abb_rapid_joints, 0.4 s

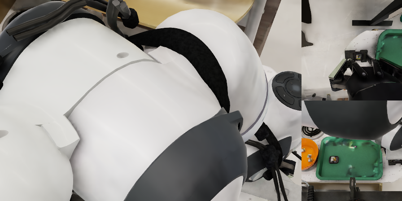R joints -22 58 -4 -103 10 160 -38, 536 -268 25, -1 1 -100, -7 100 1, 55. Camera 153 -209 954, 44 18 -88, 38 -93 0
MoveAbsJ [-21.6,58.0,-4.4,-102.6,9.6,159.8,-37.7], vmax, fine, tool0;
g_MoveTo 54.6;

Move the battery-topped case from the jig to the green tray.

MoveAbsJ [-21.8,59.7,-4.3,-100.8,9.6,160.2,-37.7], vmax, fine, tool0;
g_MoveTo 54.9;
